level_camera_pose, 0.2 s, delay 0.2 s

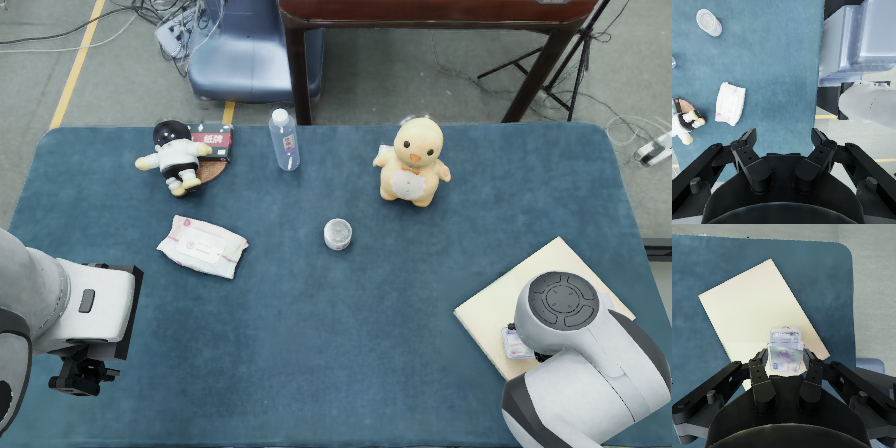R 365 750 100, 35 94 0, 5 -2 -100, 55. L -284 548 75, -2 100 -3, 0 -3 -100, 85. Camera 851, 0 92 39, 100 0 0
R591688275535594500505498400055 L429637269498600497500497400085

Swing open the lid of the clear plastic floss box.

R586685274568573502502500400015
